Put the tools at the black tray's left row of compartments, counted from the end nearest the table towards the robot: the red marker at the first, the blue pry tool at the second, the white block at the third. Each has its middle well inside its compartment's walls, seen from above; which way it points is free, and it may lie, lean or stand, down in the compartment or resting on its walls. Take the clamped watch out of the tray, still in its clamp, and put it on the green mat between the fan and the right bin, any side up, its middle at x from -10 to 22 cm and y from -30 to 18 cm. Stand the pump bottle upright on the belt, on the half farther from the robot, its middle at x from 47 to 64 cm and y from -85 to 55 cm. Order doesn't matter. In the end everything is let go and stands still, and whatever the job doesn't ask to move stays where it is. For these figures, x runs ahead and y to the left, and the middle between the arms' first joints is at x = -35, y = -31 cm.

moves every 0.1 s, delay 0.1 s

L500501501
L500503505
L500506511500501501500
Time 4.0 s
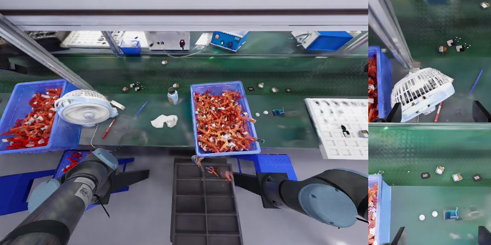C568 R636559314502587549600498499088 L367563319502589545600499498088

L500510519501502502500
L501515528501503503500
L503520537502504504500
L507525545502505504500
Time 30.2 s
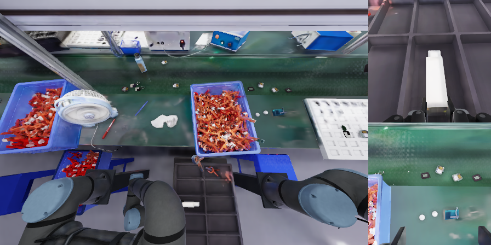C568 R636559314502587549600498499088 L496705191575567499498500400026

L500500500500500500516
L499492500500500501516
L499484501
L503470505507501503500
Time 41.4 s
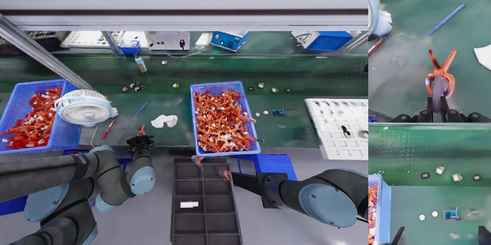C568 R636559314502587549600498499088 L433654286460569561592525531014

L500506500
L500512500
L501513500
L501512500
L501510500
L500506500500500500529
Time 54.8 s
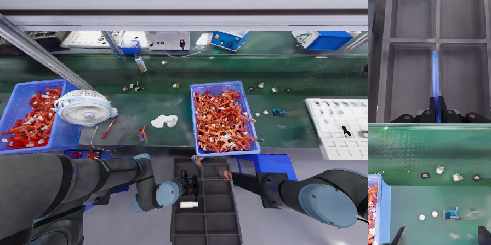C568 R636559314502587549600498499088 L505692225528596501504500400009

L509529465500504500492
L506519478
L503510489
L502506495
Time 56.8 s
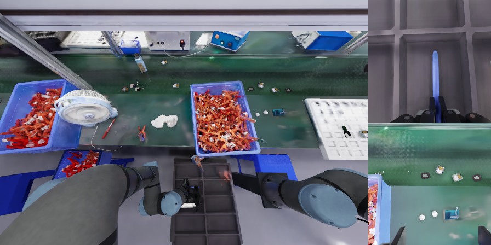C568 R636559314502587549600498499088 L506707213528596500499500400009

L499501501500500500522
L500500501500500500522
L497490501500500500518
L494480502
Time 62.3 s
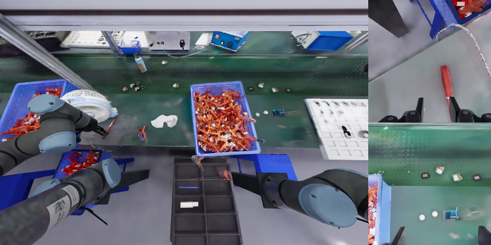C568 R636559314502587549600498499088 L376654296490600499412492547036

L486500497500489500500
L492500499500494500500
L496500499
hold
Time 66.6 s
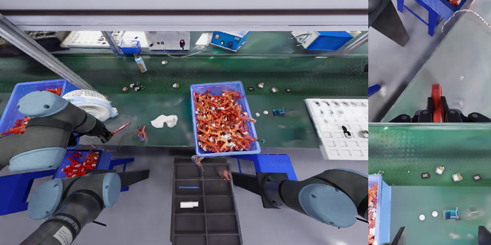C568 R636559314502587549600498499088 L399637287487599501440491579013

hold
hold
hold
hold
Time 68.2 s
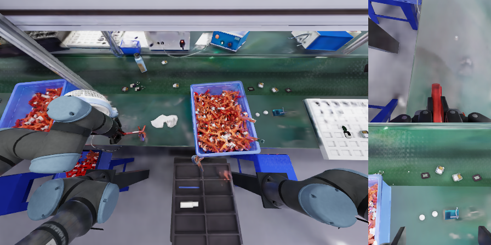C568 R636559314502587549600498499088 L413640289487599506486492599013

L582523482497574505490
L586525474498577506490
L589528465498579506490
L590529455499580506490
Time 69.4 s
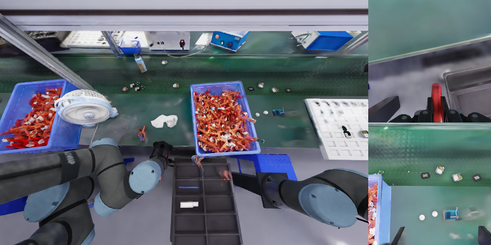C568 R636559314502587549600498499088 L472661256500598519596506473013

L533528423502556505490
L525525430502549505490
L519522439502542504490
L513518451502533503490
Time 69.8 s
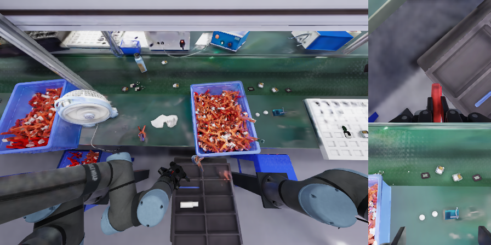C568 R636559314502587549600498499088 L481668237505598520572510431013

L509513464502524502490
L505508477501515501490
L503505486501509501490
L501503493501505501490
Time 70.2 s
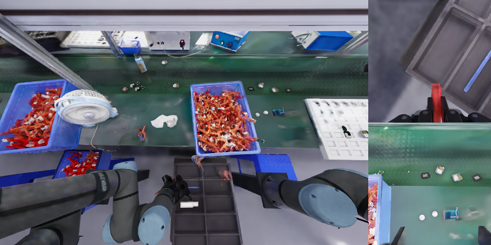C568 R636559314502587549600498499088 L484671228507598520554513417013

L500502496
L500501498
hold
L505503501500502500490
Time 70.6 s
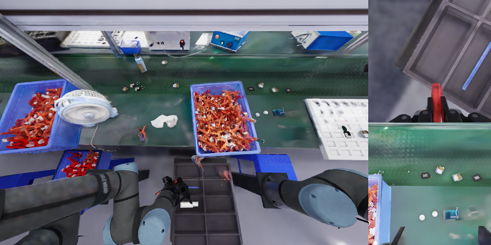C568 R636559314502587549600498499088 L484672226508598520552514415013

L520510505500508501490
L540522512501515501490
L560537518501524502490
L575552524502531503490
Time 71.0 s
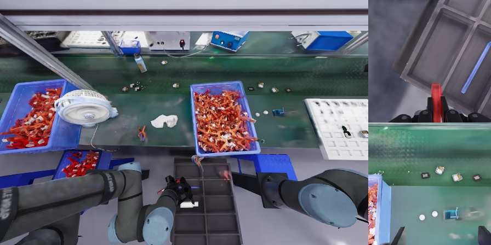C568 R636559314502587549600498499088 L488674227508598520546514412013

L581565527503536503490
L579573528503536503490
L569572526503533503490
L552560521503526502490
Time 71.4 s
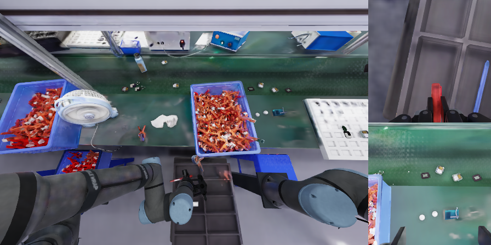C568 R636559314502587549600498499088 L505685232511597520523517404013

L534542514502518501490
L519526509501510501490
L510514505500505500490
L504506503
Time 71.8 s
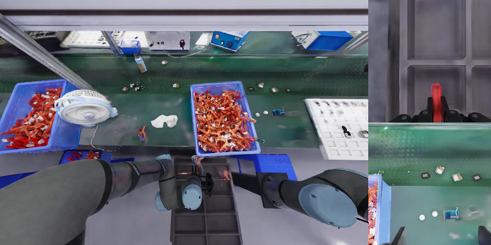C568 R636559314502587549600498499088 L517699237513597519503519402013

L502503502
L501501502
hold
hold
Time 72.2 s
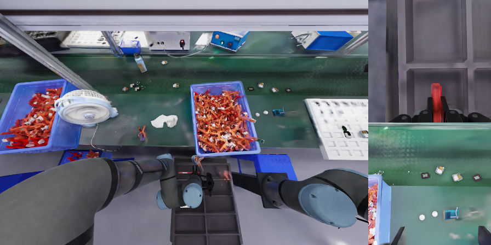C568 R636559314502587549600498499088 L518701237514597519501519402013

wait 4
L500506499
L500512500
L500517500
L500521500
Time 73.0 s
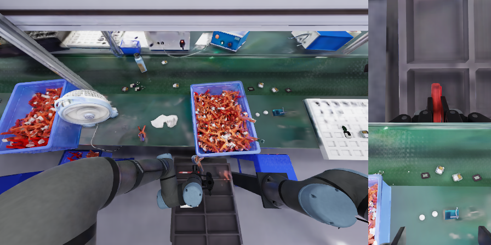C568 R636559314502587549600498499088 L518701237514597519501519402013

L500517500
L500514500
L500510500
L500506500501500500519
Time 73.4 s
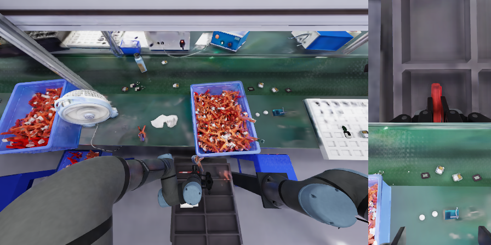C568 R636559314502587549600498499088 L518706237514597519501519402013

L501504500501500500519
L501502500500500500519
L501501500500501500519
L500490498500501500518
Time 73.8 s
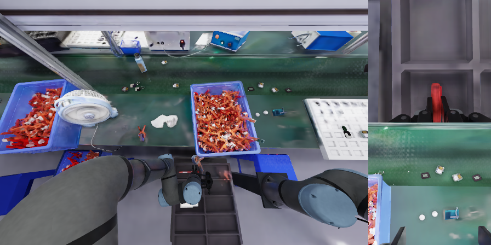C568 R636559314502587549600498499088 L518707238514597519501519402021

L499479496
L499458491500500500524
L499441486500500500524
L499429481500500500524
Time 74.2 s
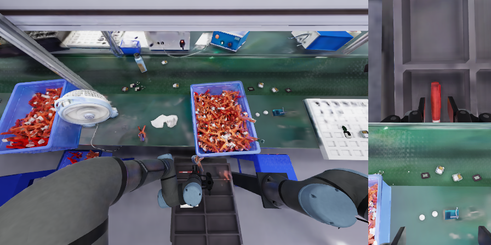C568 R636559314502587549600498499088 L518703237514597519501519402032

L498421478500500500524
L498438482500500500517
L498457487
L498475492
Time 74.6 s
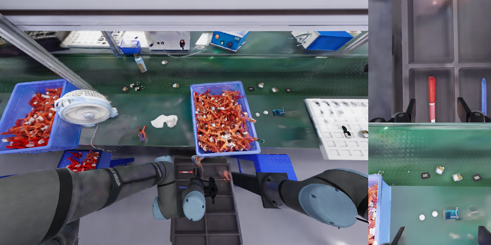C568 R636559314502587549600498499088 L518686232514597519501519402056

L499487496
L499493498
L499496499
L499498500
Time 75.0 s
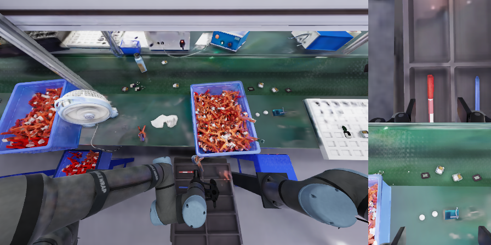C568 R636559314502587549600498499088 L518682231514597519501519402056

hold
hold
hold
hold
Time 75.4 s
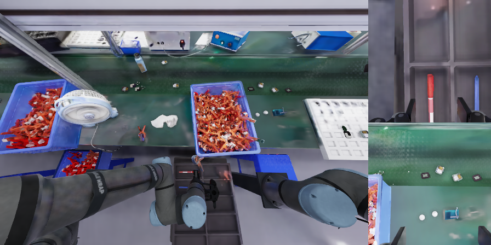C568 R636559314502587549600498499088 L517681231514597519501519402056

hold
hold
hold
hold
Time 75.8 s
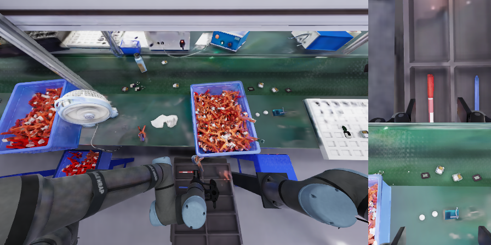C568 R636559314502587549600498499088 L517681231514597519501519402056

hold
hold
hold
hold
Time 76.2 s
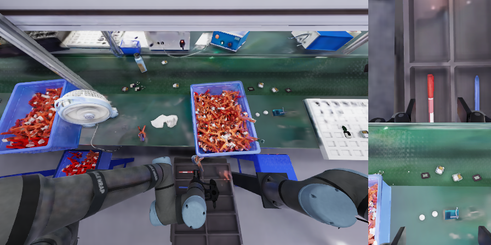C568 R636559314502587549600498499088 L517681231514597519501519402056

hold
hold
hold
hold
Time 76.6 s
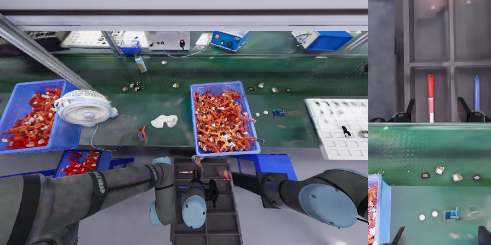C568 R636559314502587549600498499088 L517681231514597519501519402056

done
